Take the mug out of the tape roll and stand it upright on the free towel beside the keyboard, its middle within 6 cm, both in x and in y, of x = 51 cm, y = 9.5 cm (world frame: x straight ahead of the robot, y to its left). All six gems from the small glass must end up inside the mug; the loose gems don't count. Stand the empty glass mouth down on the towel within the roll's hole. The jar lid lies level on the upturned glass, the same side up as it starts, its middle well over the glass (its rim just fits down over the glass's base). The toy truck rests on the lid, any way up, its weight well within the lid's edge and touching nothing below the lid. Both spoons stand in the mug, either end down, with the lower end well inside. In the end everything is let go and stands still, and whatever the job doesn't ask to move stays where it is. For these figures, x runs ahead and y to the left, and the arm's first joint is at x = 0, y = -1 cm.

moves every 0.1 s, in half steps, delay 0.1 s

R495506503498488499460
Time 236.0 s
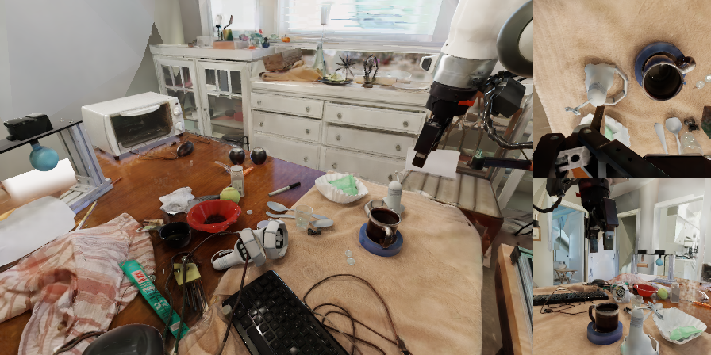C531 R585571386499599511433508426085e666466298

R491514504495474496460
R473542515489444495460
R455568529486418492461
R438600543481400493471
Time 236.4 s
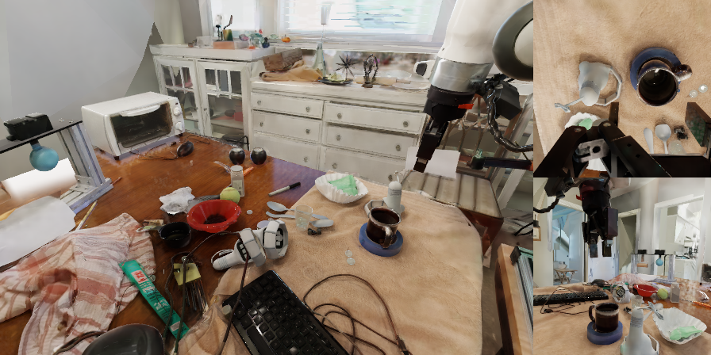C531 R584574385499600508446507416056e664465302

R427624552479390492481
R429636553479396494491
R434640552480404497500
R452616545486430498500
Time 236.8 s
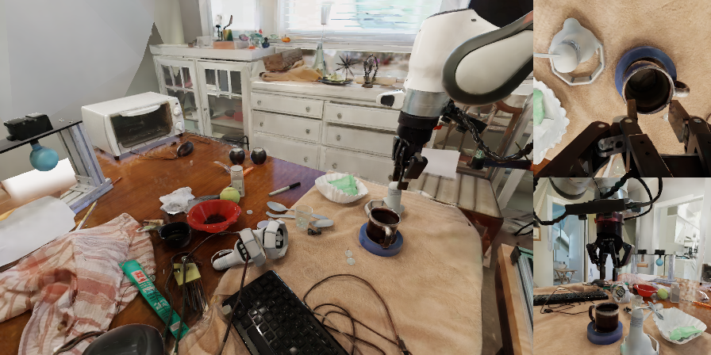C531 R575591388500600498496498400032e650463319

R467588537492454500500
R479550530498474499500
R484518520499486502500
R487498515501494504500
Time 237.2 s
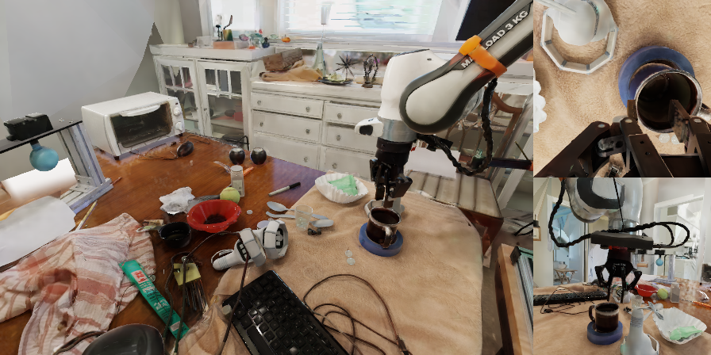C531 R572605391503600493520493402032e634464330

R488490513501496504500
R490490512
R493492510
R494494507
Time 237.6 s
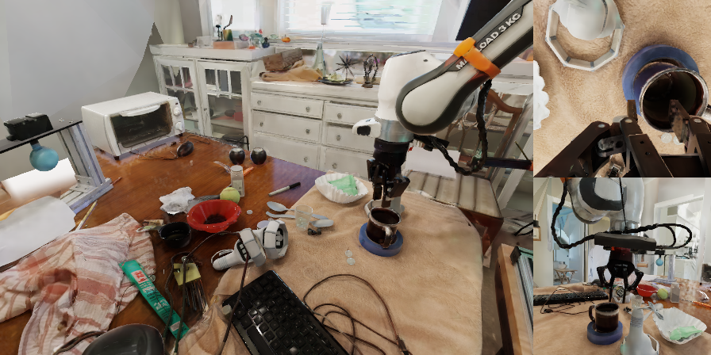C531 R571605392503600494522493403032e633465331

R497496503
hold
hold
hold
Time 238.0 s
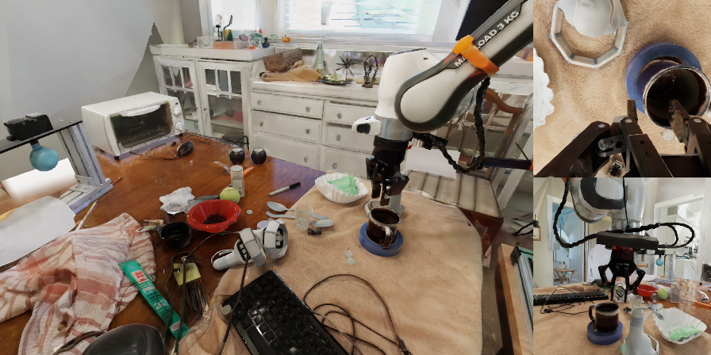C531 R570605393502600494523493403032e633465331

hold
R500514500
R500528500
R502548501
R502566501
R504568499
R504562499
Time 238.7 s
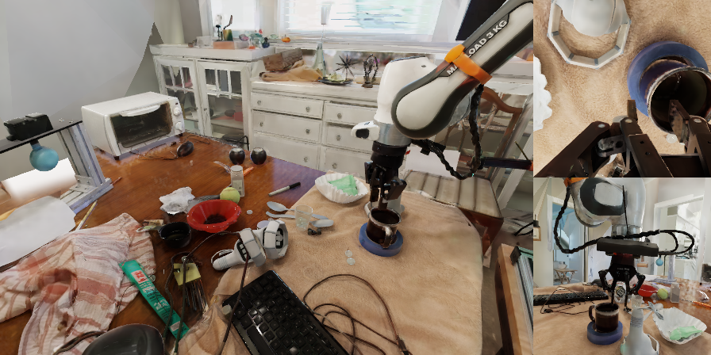C531 R570608394501600494523493403032e630465332

R502544499
R501526498
R499512498
R497506497
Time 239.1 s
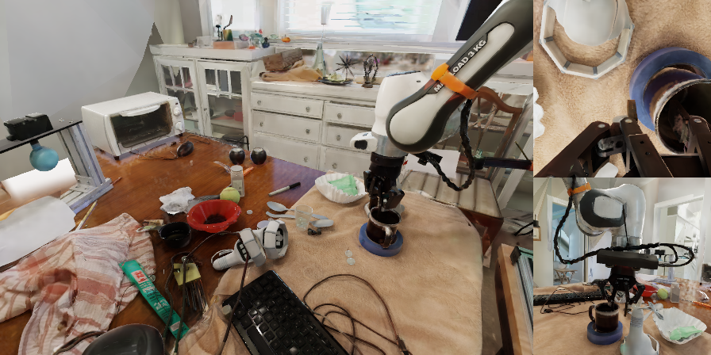C531 R571615394502600493522493403032e625467335

R497504497500500500468
R497504497500500500468
R499504498500500500472
R501504498500500500481
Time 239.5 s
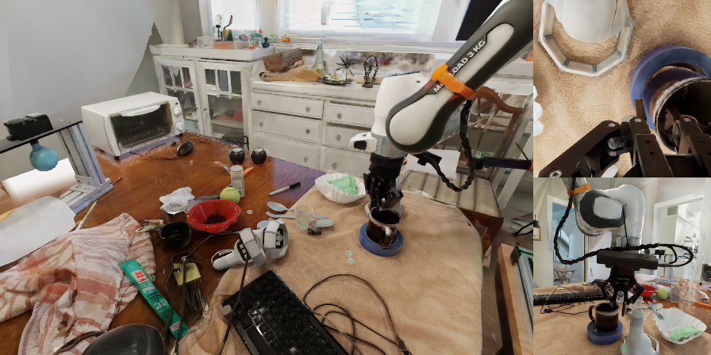C531 R570615393502600494523493403014e625467335

R502504501500502500491
R504504501500502500494
R504504501500502500494
R504504501500500500494
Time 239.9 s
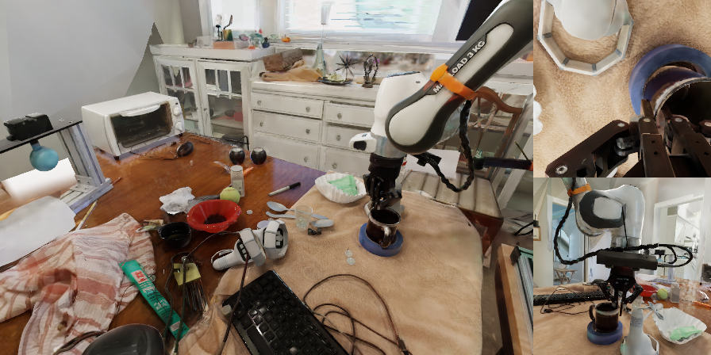C531 R570615393502600494523493403006e624468335

R504504501
R504504501
R504504501
R504504501
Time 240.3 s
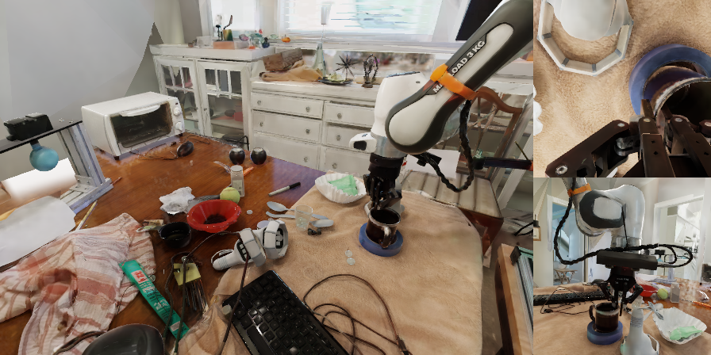C531 R570615393502600493522493403006e624468335

R504504501
R504504501
R504504501
R504504501
R504504501
R504504501
R504504501
R504504501
R504484501
R504464501
R502434501
R502404501
R473388486
R447382473
R408406452
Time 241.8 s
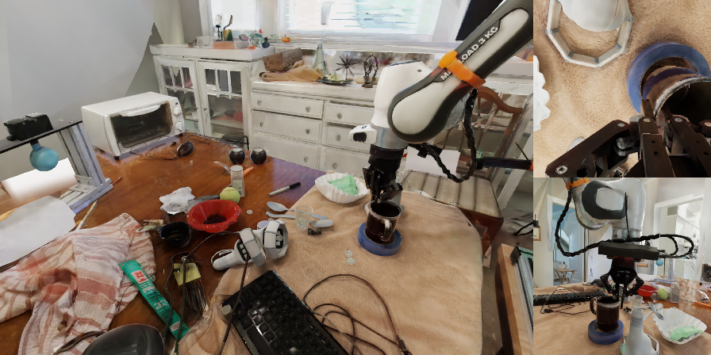C531 R568608393501600493523493403006e628466333

R379432435
R363464427
R354488426
R355514433497504495494
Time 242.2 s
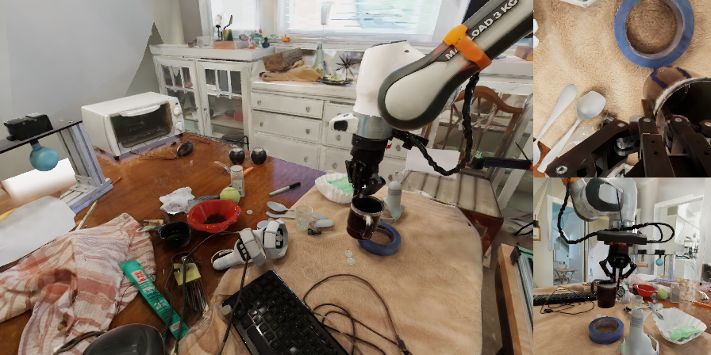C531 R551600384499600495524495403006e628466329

R353534438497504495494
R368552451497504495494
R380566462499504496494
R414562480501506496494
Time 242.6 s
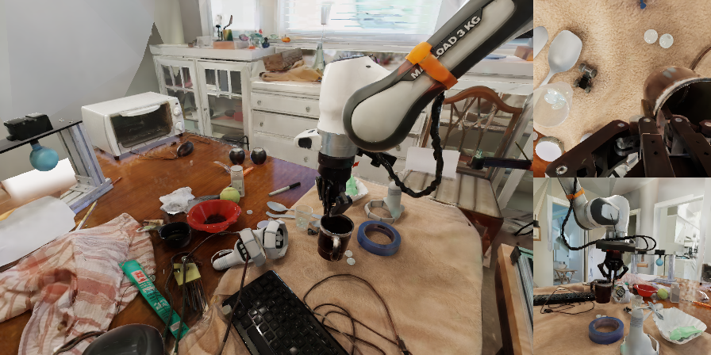C531 R531606373500600493525493403006e615470331

R443552495501506496494
R468532504
R478516506
R487506501
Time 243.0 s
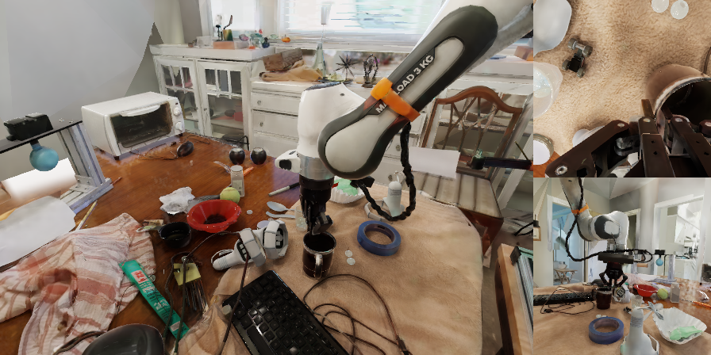C531 R524616371502600493524493403006e605476334

R489506501
R489506501
R489506501
R489506501
R489506501
R489506501
R489506501
R489506501500504500524
R489506501500504500524
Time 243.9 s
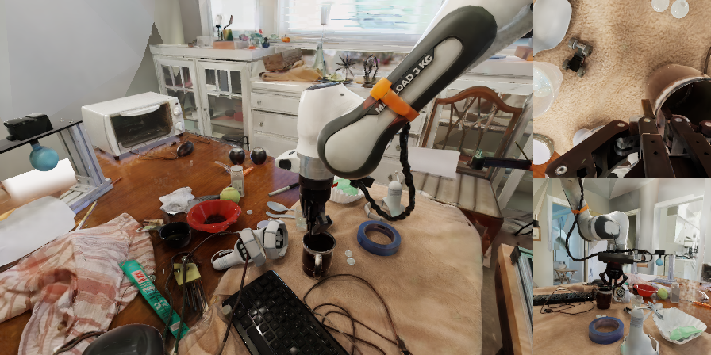C531 R524616371501600493524493403006e605476334

R489504501501502498523
R489500501501502498513
R489494501
R494490498
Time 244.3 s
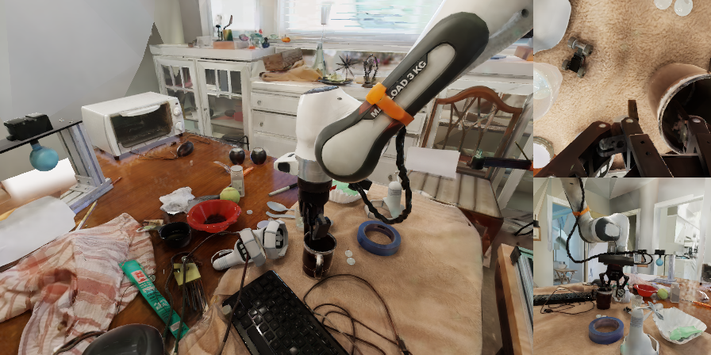C531 R523617372501600493523493403030e603477334

R499490498
R503494497
R507494498
R508496500
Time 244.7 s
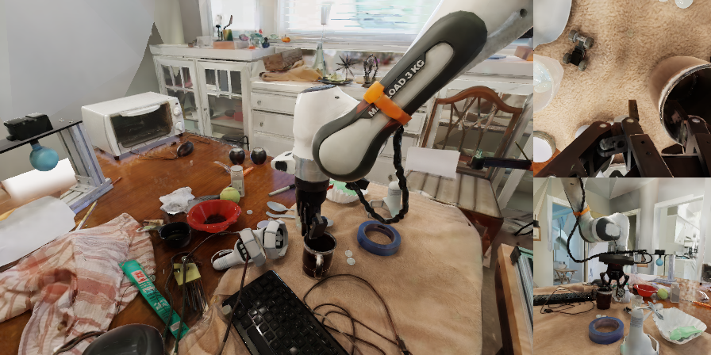C531 R521617372501600493522493403030e603477334

R508496502
R506496502
R504496501
R502496499
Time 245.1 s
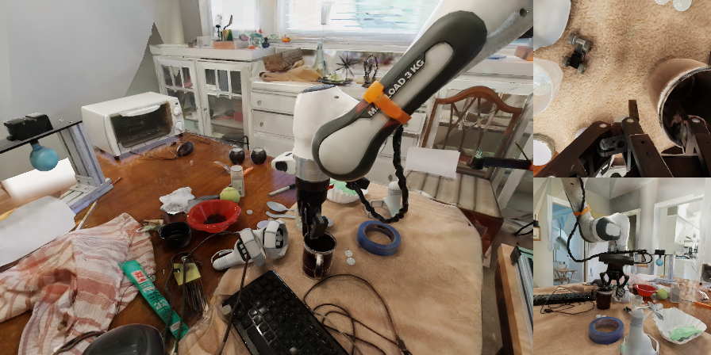C531 R522617372502600493522493403030e603477334

R502496499
R502496499
R502496501
R504498501
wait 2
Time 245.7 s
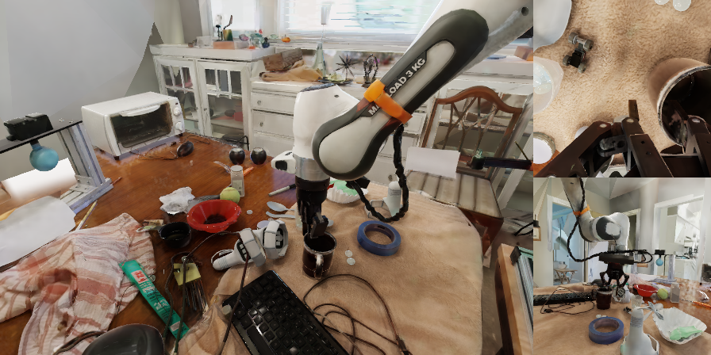C531 R522616372502600493522493403030e603477334

hold
hold
hold
hold
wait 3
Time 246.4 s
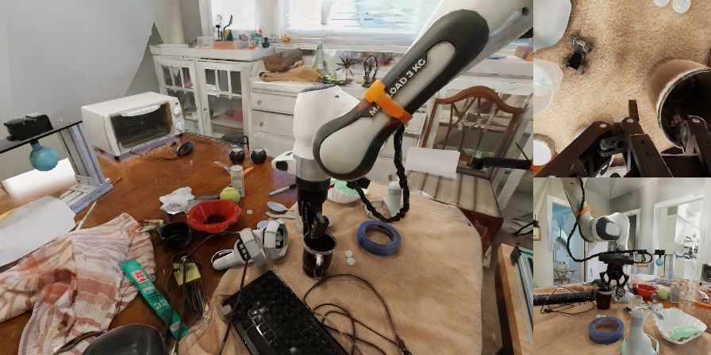C531 R522616372502600493522493403030e604476334

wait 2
R498480499
R498462499
R499440504496490501500
R500422506492482500500
R498430531479454502500
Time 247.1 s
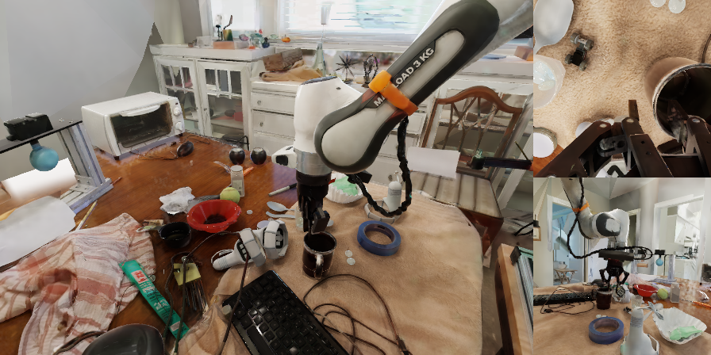C531 R522612371502600493523492403030e606475333

R495442557468432504500
R486468581456416511500
R476492593450408515500
R464518598444406522540
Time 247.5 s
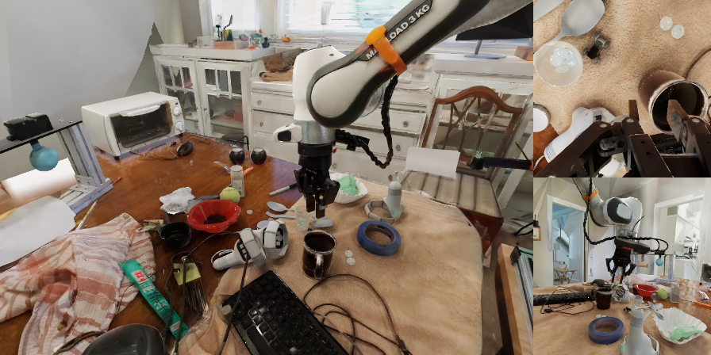C531 R526601377506598483547483414030e610473335

R454536597441404527540
R449548596439406533540
R445554595437408539531
R444560590435412546522
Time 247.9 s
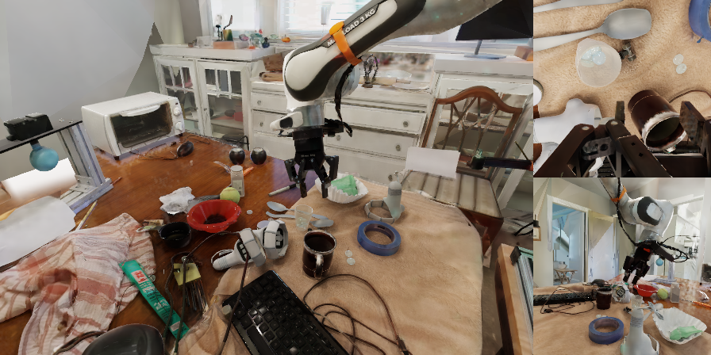C531 R527601393512591460585470457056e602486352

R444560582436418551513
R447552562449442542500
R449552550455450543500
R456548540459452545500
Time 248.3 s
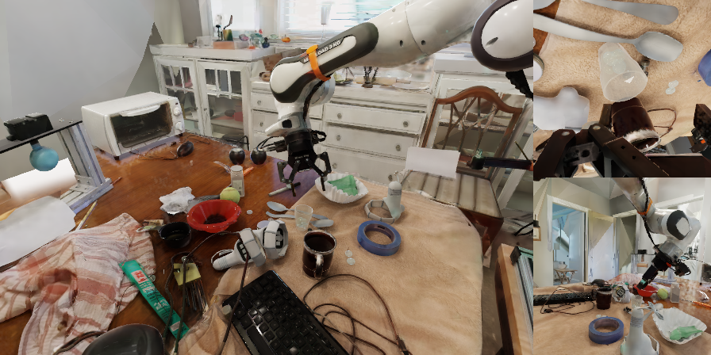C531 R526607402517579442598479499074e596508368

R464546519465460538500
R473552507474472532500
R479546502483482524500e491596518
R484530500489490518500
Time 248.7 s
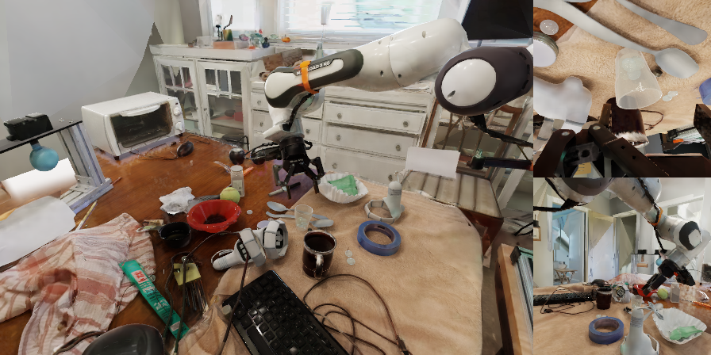C531 R524611405518573434598493518074e593526374

R485514502490494514500
R487508503492496512500e498538506
R489510503493496510500
R489514501493496510500
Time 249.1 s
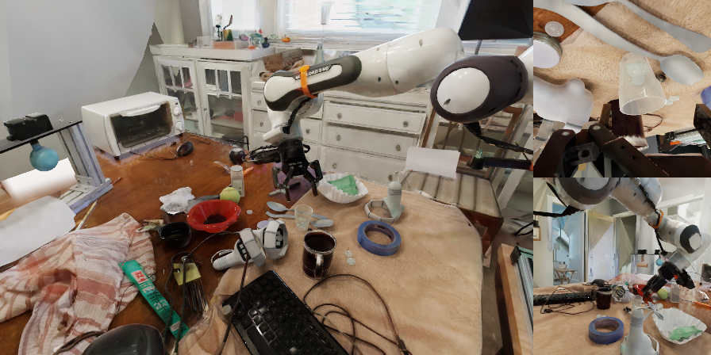C531 R523612405517572433598496521074e593530375

R490514499493498509500
R490510499494500507500
R492504500496500505500
R492496500
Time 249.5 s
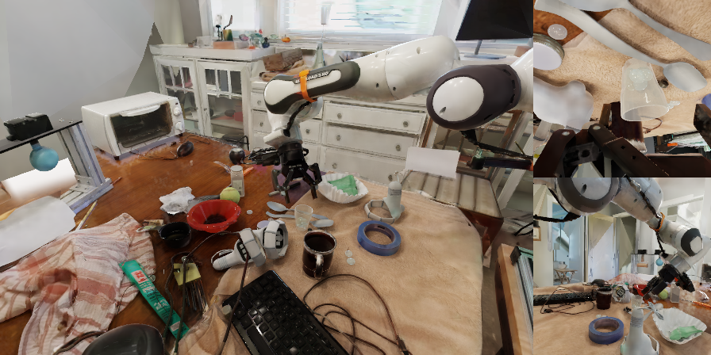C531 R523615405517571431597499523074e592533375

R494492500
R496492499
R499496498
hold
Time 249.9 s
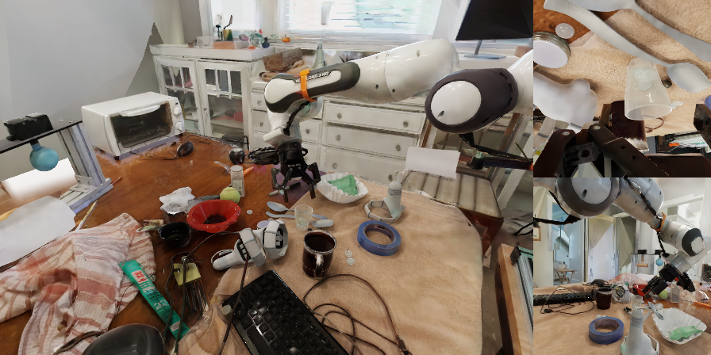C531 R522614405515571431597501522074e592535375

R503502497
R503502497
R503502497
R503502497
R503502497
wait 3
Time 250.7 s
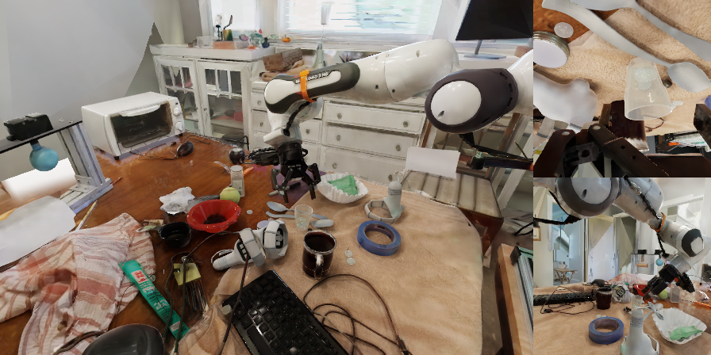C531 R522614404515570430597501522074e592535375

hold
R499496502
R499496502
R502508492
R503522480
R510536465
R513544454
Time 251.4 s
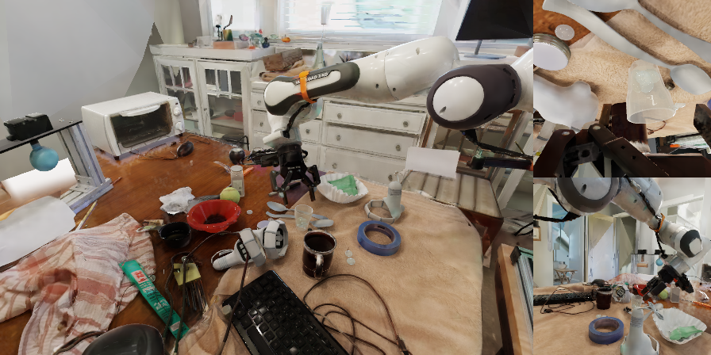C531 R522616403515571431598501522074e592532375

R515540452
R516532457
R514516471
R511504484e513474504
